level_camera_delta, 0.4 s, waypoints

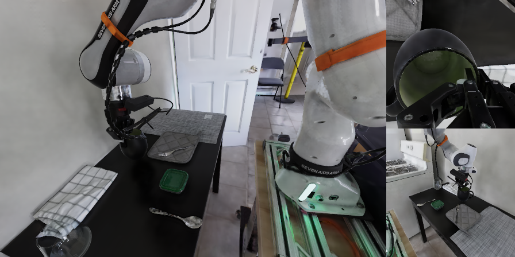R -274 355 467, -5 98 -21, -19 -21 -96, 8. Camera 479, -2 54 84, 100 4 0

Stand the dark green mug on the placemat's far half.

R543466684500532498493
